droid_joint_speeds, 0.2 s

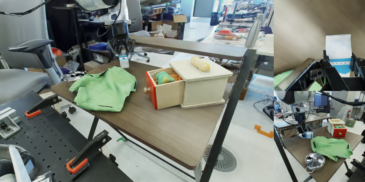R joints 33 65 -25 -59 19 115 142, 717 214 60, -7 -12 -99, 77 -64 2, 37. Camera 239 -361 315, 60 61 -52, 70 -72 -4

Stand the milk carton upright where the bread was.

[0.03, -0.91, 0.08, -1.17, -0.12, 0.61, -1.28, 1.00]
